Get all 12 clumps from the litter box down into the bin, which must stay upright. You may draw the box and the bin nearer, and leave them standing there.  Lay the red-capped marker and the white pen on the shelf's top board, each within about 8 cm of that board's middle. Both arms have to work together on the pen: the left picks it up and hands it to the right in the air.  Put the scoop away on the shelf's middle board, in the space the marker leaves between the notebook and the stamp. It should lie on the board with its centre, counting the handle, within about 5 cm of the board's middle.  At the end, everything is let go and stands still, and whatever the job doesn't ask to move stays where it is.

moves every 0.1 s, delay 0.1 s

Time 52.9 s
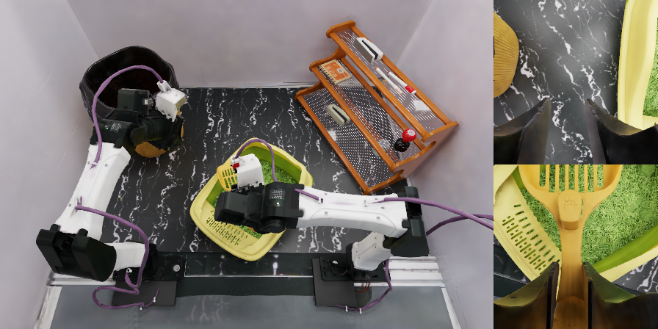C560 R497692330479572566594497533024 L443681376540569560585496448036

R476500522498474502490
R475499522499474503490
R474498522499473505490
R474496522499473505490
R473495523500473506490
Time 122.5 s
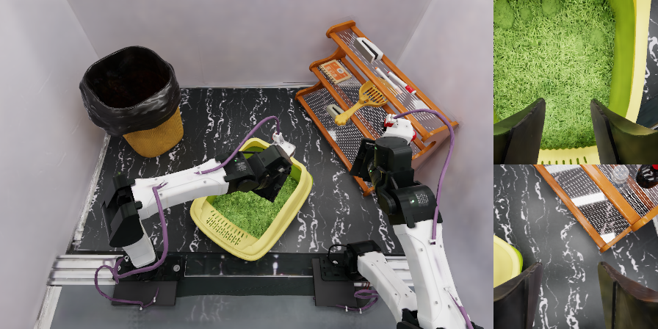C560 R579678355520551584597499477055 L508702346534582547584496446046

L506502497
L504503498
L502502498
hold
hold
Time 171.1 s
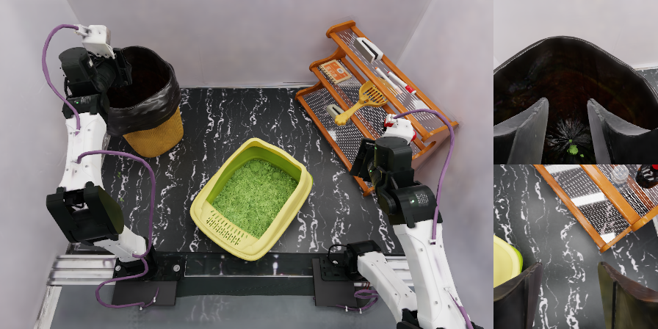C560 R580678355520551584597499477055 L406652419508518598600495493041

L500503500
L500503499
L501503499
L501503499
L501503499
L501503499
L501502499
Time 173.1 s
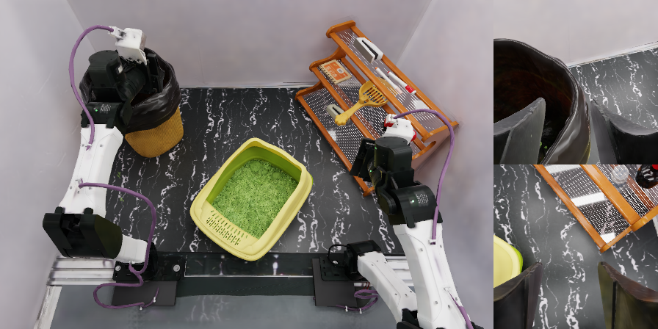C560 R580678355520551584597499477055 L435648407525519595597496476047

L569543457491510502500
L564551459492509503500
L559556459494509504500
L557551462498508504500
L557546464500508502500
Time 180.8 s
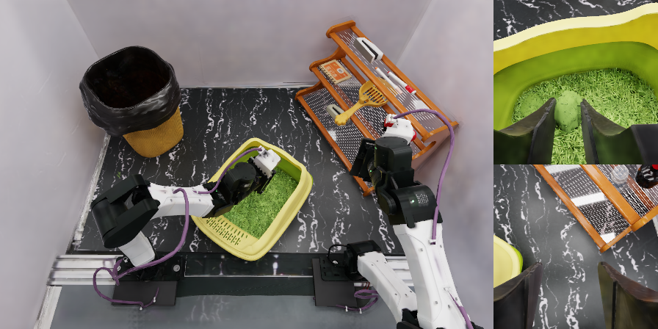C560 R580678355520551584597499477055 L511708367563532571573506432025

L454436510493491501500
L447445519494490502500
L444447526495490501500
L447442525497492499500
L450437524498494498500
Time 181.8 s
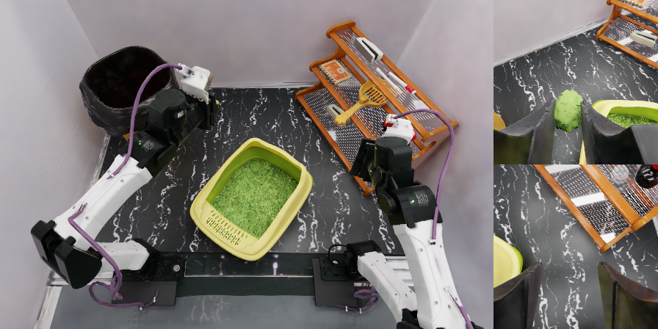C560 R580678355520551584597499477055 L470654387542520588591494458025

L431487539501493501500
L432492542502493502500
L433497545501493502500
L432498547502493502500
L430497545503493502500
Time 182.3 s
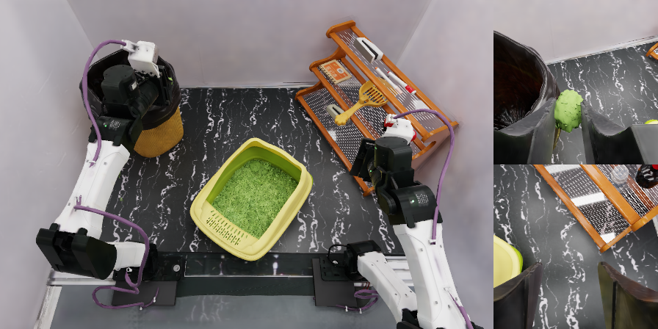C560 R580678355520551584597499477055 L441650400525519595597492476024

L428497543504492502500
L436499536503493503500
L444500532502494503500
L461498524502497503500
L471495519503499503500
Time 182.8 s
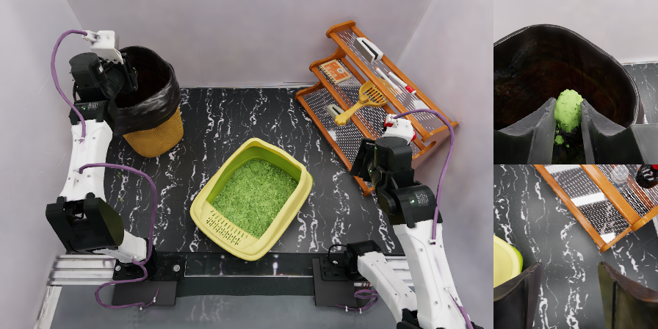C560 R580678355520551584597499477055 L411655415507521598600492495024

L485493513503501503500
L493491509503503503500
L497490508503503503518
L497491507503503503518
L497492507502503503514
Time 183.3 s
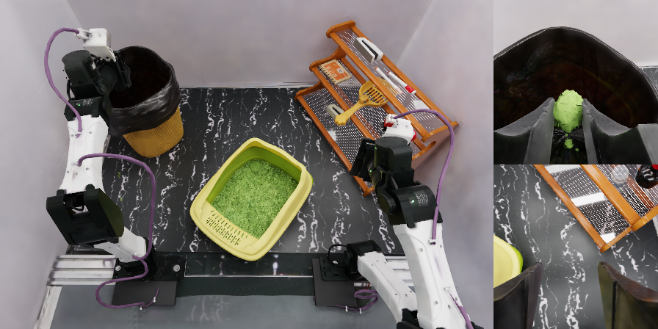C560 R580678355520551584597499477055 L406655417504521598600492497027

L497494507502503503500
L497496506501502502500
L498500503
hold
hold
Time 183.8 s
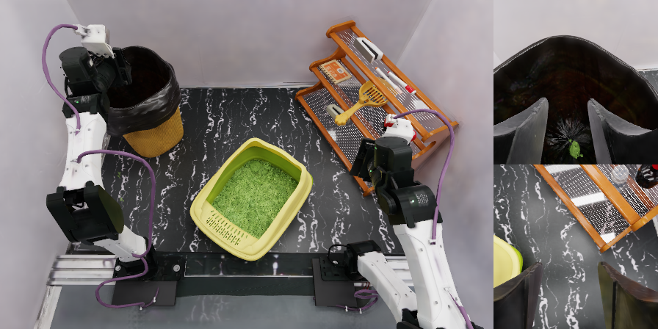C560 R580678355520551584597499477055 L405653419506519598600494495041

hold
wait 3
L517500492499502500500
L535499485498504500500
L561498474497507500500
L581496462496508500500
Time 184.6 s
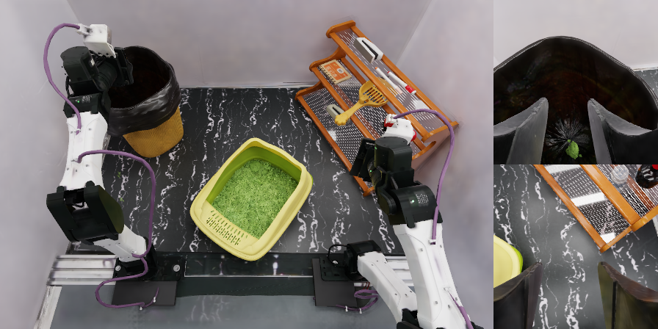C560 R580678355520551584597499477055 L409652419508519598600495492041

L589498453495508500494
L585502451494507500494
L577520454491505500493
L572537457489503500500
L565557459487502501500
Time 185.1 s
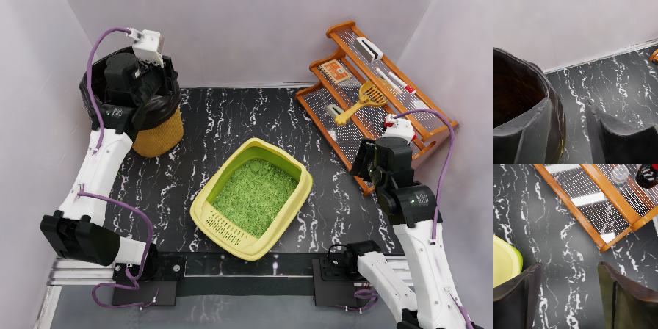C560 R580678355520551584597499477055 L443646405526518595597497474035

L560566460488502501500
L554568461491502501500
L553562464495502500500
L555555465497502498500
L556550467499502497500
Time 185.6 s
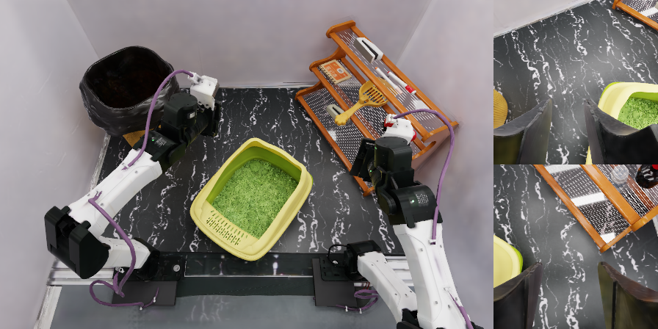C560 R580678355520551584597499477055 L473674387537536585592498461033

L557551468499502497500
L559557470497503497500
L553558473496502498500
L547553476497501498500
L532537482499499497500
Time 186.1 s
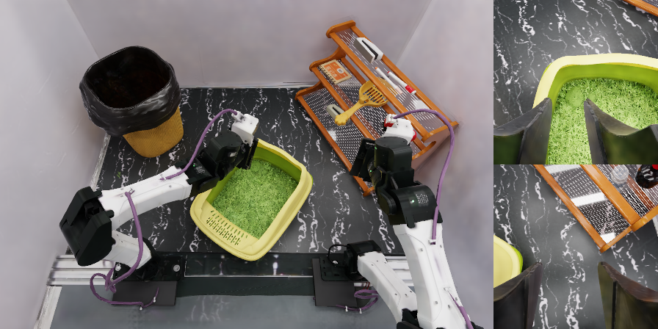C560 R580678355520551584597499477055 L497694374547541578586497450033

L522525487500498497500
L509513493500496497500
L502508497500496497500
L498508497500496498500
L497508497499496499500
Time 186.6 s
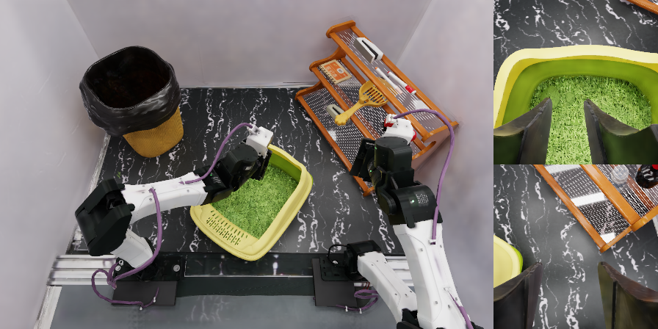C560 R580678355520551584597499477055 L506700371549540577585496448033

L497509496499496500500
L496511496499497500500
L497511496
L497509496
L499503498
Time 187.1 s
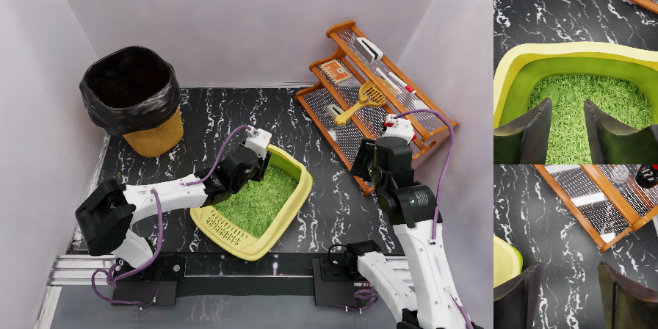C560 R580678355520551584597499477055 L505702370548540578586495450033

hold
hold
hold
hold
L502514503501499500500
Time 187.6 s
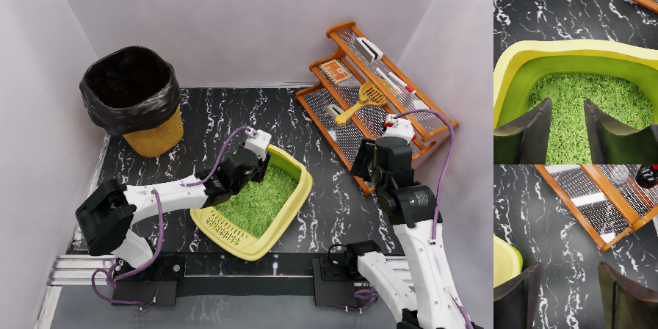C560 R580678355520551584597499477055 L505703370547540579587494451033

L504528505502498499500
L508550509503497499500
L510562511504496498500
L512560513505496496500
L514550515507496493500
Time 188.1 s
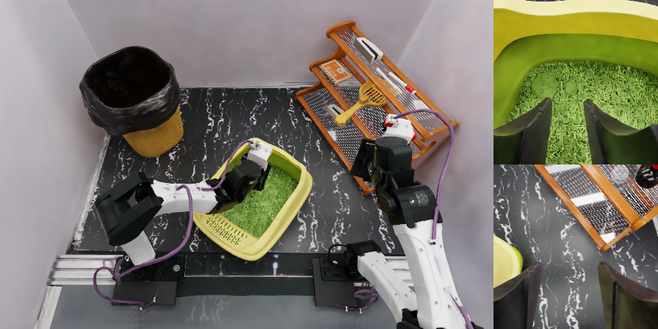C560 R580678355520551584597499477055 L505718370544542580588497453033

L513532515508497491500
L512520514508498491500
L511507516506499492500
L512500519505499494500
L510500520503500497500
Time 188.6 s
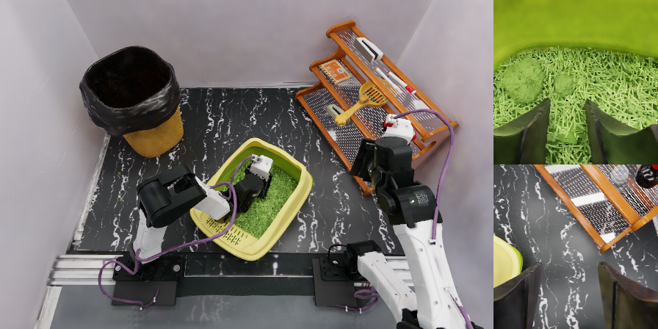C560 R580678355520551584597499477055 L508738374543536583589495455033

L512499521
L508499517
L505500513
L503500508500502502495
L503499507500502502495
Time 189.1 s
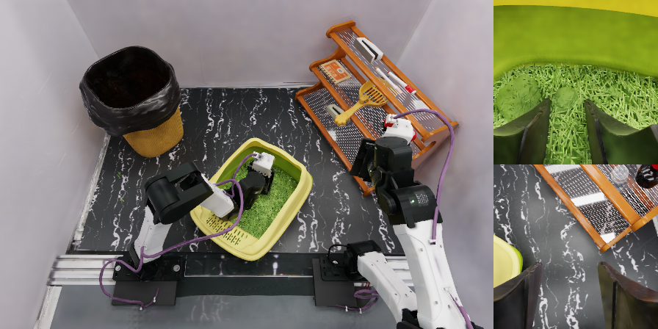C560 R580678355520551584597499477055 L511738377543533584590493457033

L503499507500502502488
L503499507499502502488
L503499506500502502488
L502499504500501502491
L500489498500501502491
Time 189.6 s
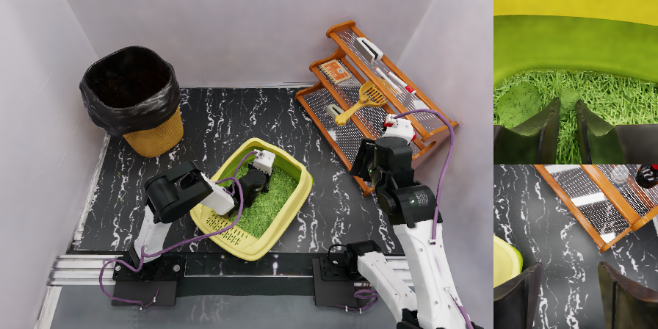C560 R580678355520551584597499477056 L512738379544533584590493456017

L499479494500501501491
L499471493500500500494
L498464492500500499495
L499468495501500498504
L500476497502500497500
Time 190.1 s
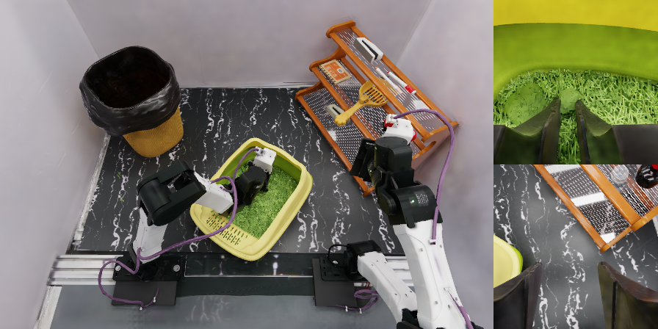C560 R580678355520551584597499477056 L511735378543536583589496455016

L501485497
L501488497
L501487498
L501487498
L501488498
L501489498
L500493498
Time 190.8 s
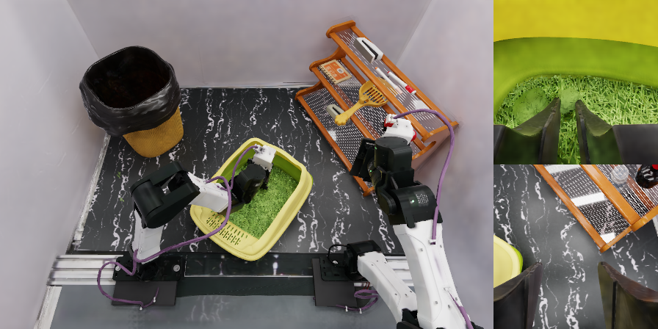C560 R580678355520551584597499477056 L511730378544535583589495455016

L500499497
L499502497
L499504498
L498503499
L498502500
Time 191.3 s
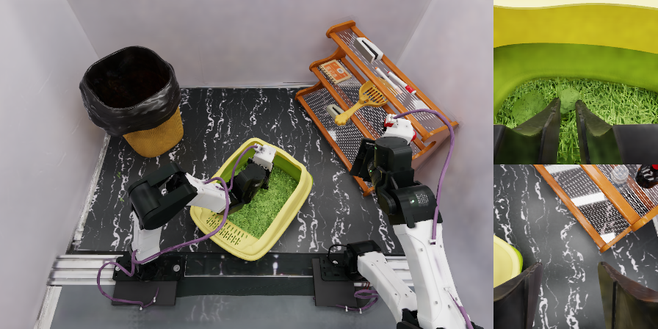C560 R580678355520551584597499477056 L511728378545533583589494454016

L498502501
L499501501
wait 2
L496484496499500500500
L493469491498501501500
L487445483496503502500
L483428478495504503500
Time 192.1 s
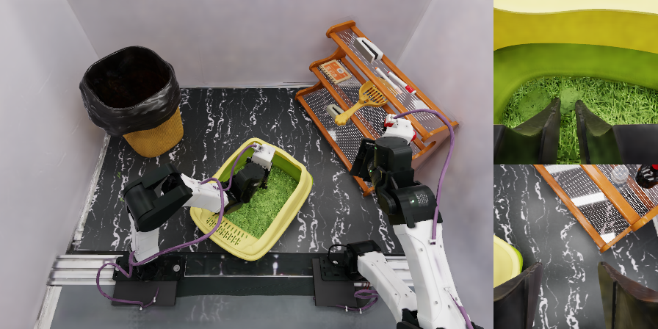C560 R580678355520551584597499477056 L510727377544534583589495455016

L476424481495503503500
L473427488495502504500
L466434500496500504500
L460440510497499505500
L454441518498497505500
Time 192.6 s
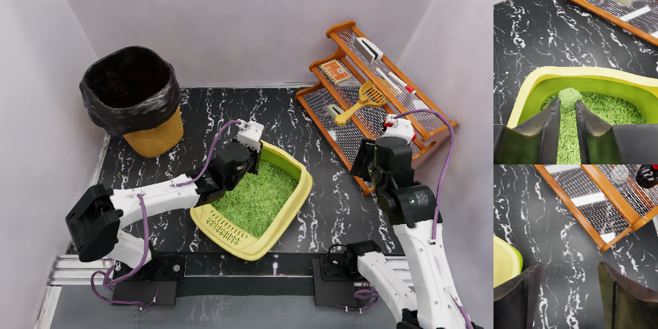C560 R580678355520551584597499477056 L501689373546529584589491454016

L453437520500497505500
L454435520502497504500
L452435520503498503500
L445445524503497503500
L439453528503496503500
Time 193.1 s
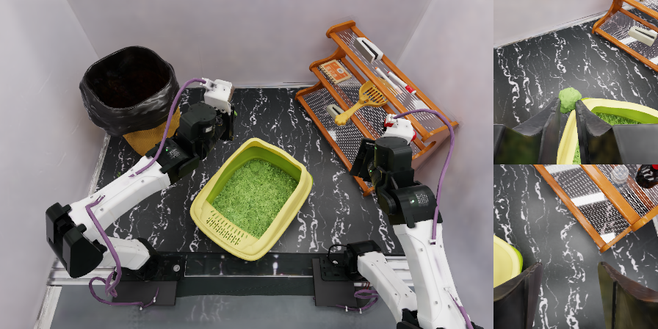C560 R580678355520551584597499477056 L482662383537523590593491464016

L433468532502496503500
L431478534502496503500
L430486536502497503500
L431489536503498502500
L433490538503499502500
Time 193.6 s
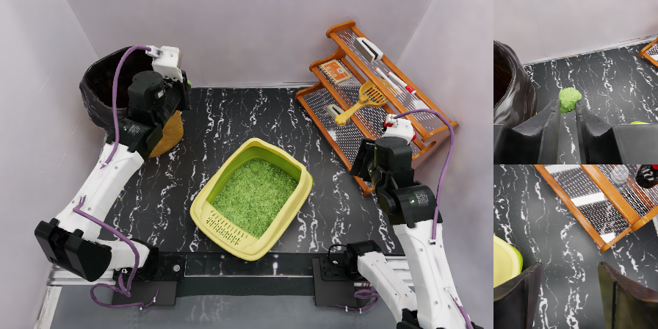C560 R580678355520551584597499477056 L450650398521519596598493480016

L434494542503499501500
L435499542502499501500
L433502540502498501500
L440502533501499502500
L447500529502499502500
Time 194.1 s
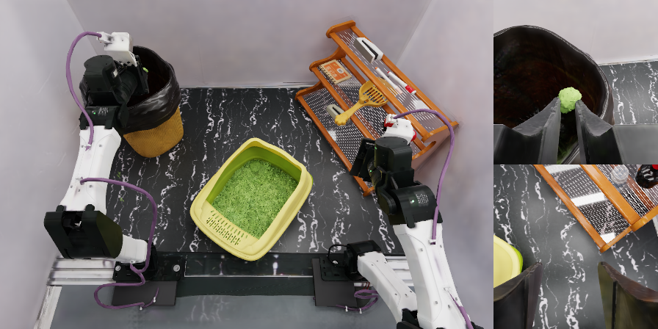C560 R580678355520551584597499477056 L422652410509519598599493492016

L463498522502501502500
L475496518502503502500
L488494512502504502500
L495492509503505502500
L499493507503504501518
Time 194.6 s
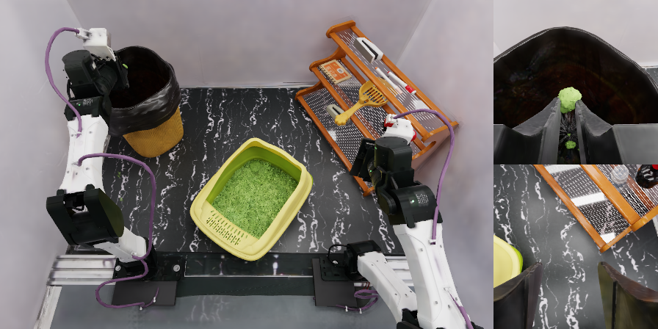C560 R580678355520551584597499477056 L405655417503521598600493498016

L499493507502504501518
L498494506502503501515
L498495506502503501500
L498497505
L499498504
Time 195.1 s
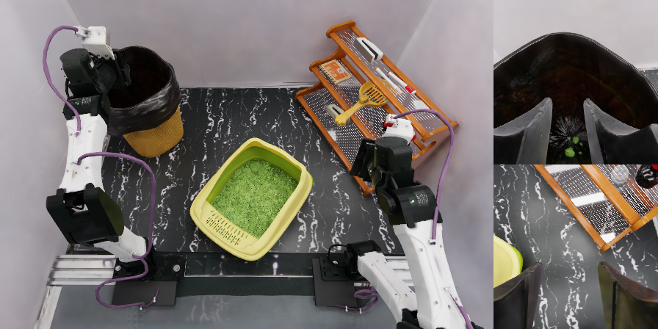C560 R580678355520551584597499477056 L405653418505519598600494496033

L500498503
L501498501
hold
hold
hold
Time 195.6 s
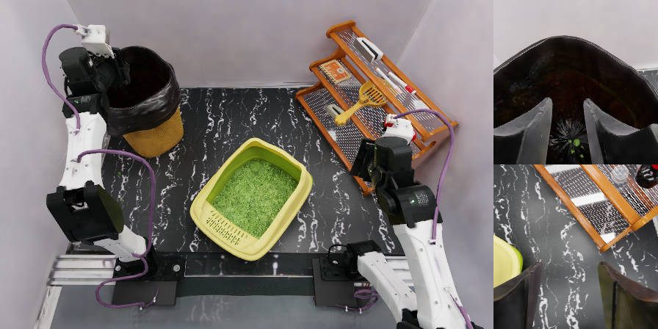C560 R580678355520551584597499477056 L405653419507518598600494494033

L517499493499500500505
L534498486498501500505
L558496476497501500511
L578495464495501499508
L584499456494500499513
L579505454492497498508
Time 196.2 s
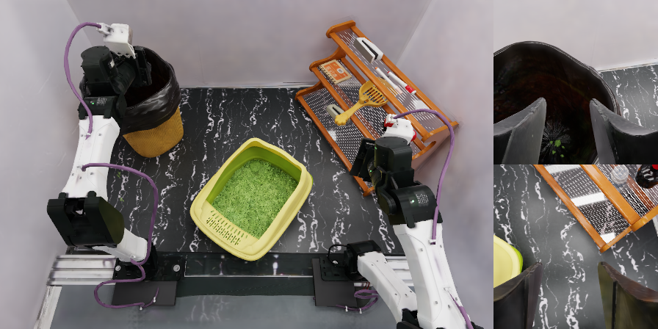C560 R580678355520551584597499477056 L425649415514517598599496487046

L570524457489494498510
L565541460487492498505
L558560461486492499500
L552568462487491499500
L546569463489491499500
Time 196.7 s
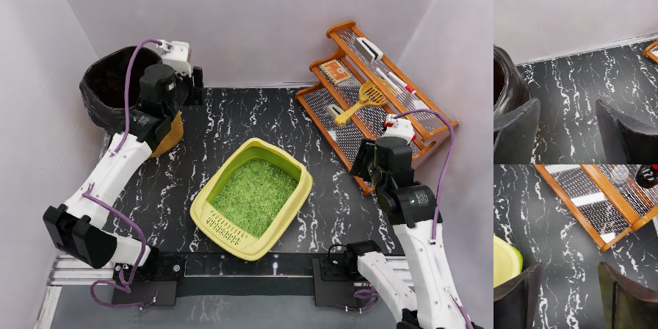C560 R580678355520551584597499477056 L459655399520525595598495480057

L545562466493491498500
L546558467495492497500
L548559469496492496500
L551565471495493497500
L552569472494493498500
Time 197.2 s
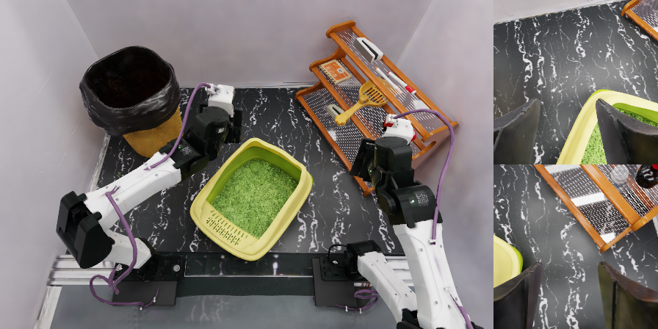C560 R580678355520551584597499477056 L483678384521534591598494480057

L545564474495493498500
L539556476496493498500
L524542481498492498500
L514531486499492498500
L502519492499492499500
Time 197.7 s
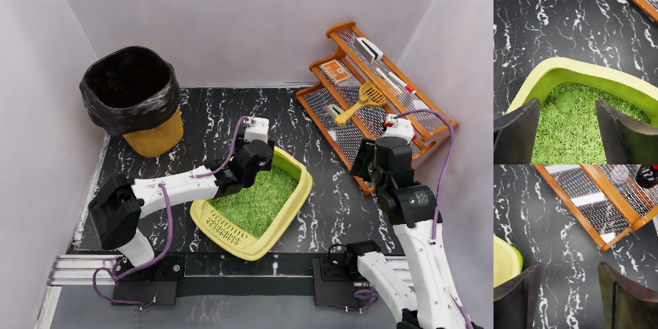C560 R580678355520551584597499477056 L503699375522540589597493479057

L495511496500493499500
L492509497500494500500
L493508497500495501500
L492509496500495502500
L492510496499495502500
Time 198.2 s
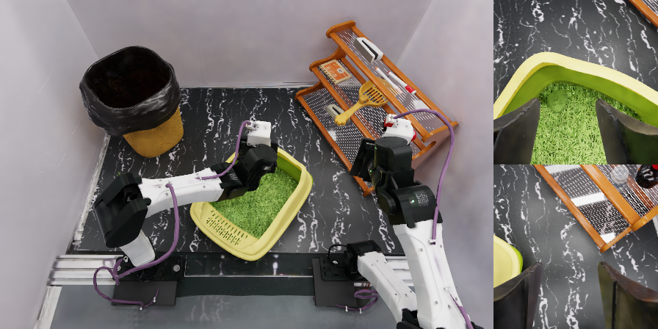C560 R580678355520551584597499477056 L504700374521540589598490482057

L493510496499496503500
L494510496499498503500
L494510496499499504500
L496508497499500503500
L498504498
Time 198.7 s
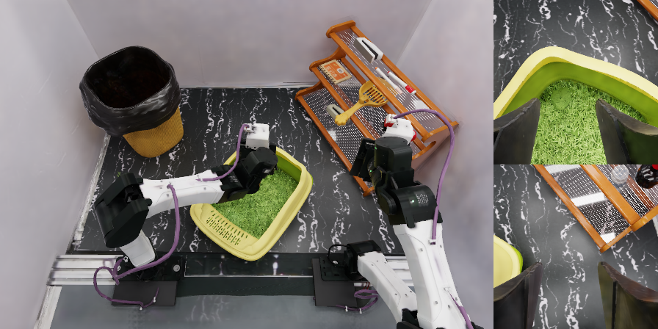C560 R580678355520551584597499477056 L503702373517539590599491485057

hold
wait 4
L500515502503499503500
L500530504506497506500
L500552507512494510500
L501564510516493512500
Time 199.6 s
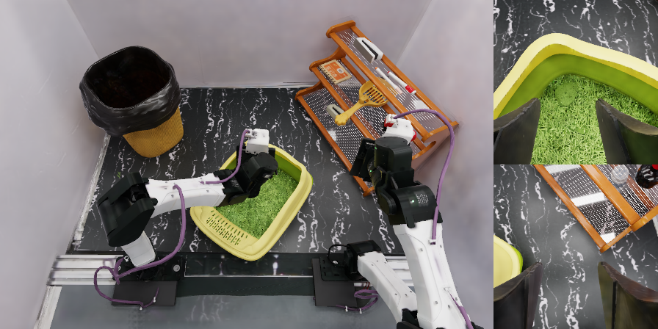C560 R580678355520551584597499477056 L501709372514540591599496487057

L501555517518493509500
L503537523517493504500
L506510528515494497500
L507495529513496493500
L507490528510497492500
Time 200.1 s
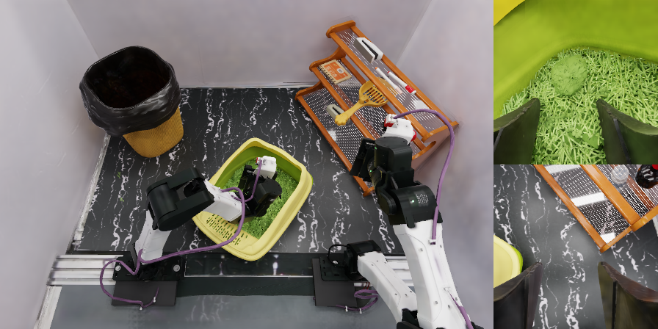C560 R580678355520551584597499477056 L500735375504531595598515491057

L505493528507498493500
L505496527505498495500
L506499524504499497500
L506499518502500498500
L505498513
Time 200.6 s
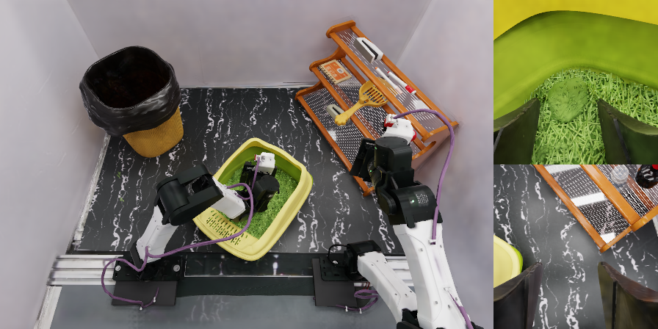C560 R580678355520551584597499477056 L501736381502524597599510495057

L504498510
L504498510
L504498510500502500494
L504499510500502500494
L503499508500501500488
L503499504501501500488
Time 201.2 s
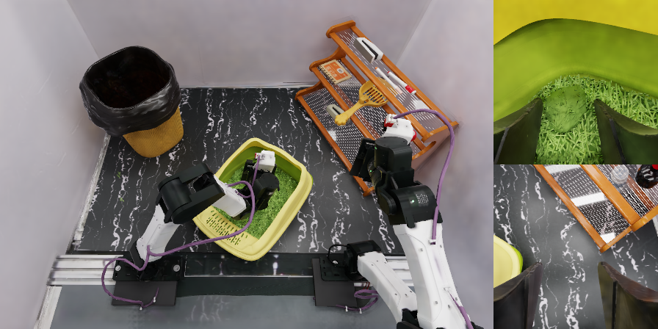C560 R580678355520551584597499477056 L502736383502524597599509495052

L503498501501501500488
L502498500501501499488
L502491493500501499488
L502485486500501499488
L501477478500500498488
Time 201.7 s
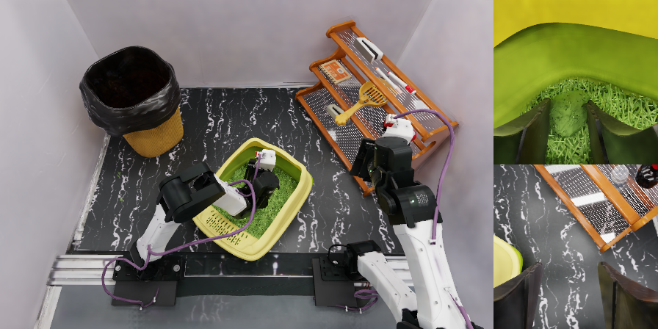C560 R580678355520551584597499477056 L502736384503524597599511494034

L498469473500500498494
L498467471501499497494
L496468476502498496494
L493478484502496497504
L490488489501496498500
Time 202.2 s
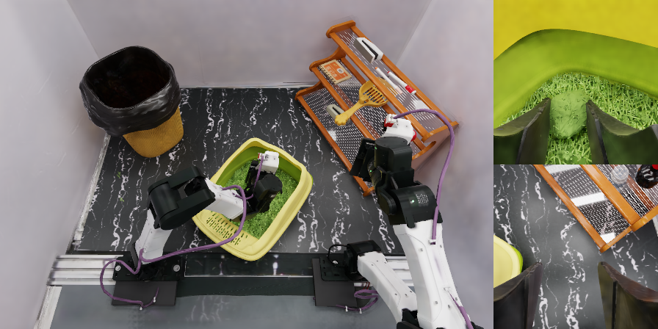C560 R580678355520551584597499477056 L504729378506525597599511491034

L490492492501496498500
L492491492501497498500
L493489493502497497500
L494488493502497497500
L496488495502497496500
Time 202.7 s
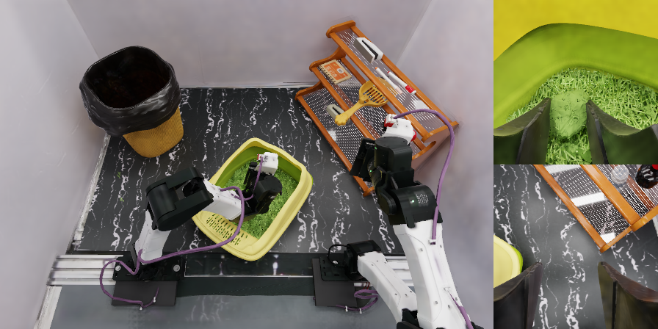C560 R580678355520551584597499477056 L502729377504526597599513492034

L499490497502498496500
L499496499
hold
L500502500
hold
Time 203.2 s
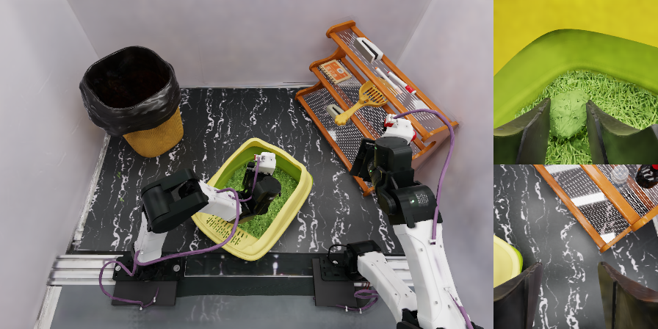C560 R580678355520551584597499477056 L501727375503524597599509495034

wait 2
L503486499497504500500
L505471498494507499500
L508446496490512497500
L512424496487516495500
L506414500487517494500
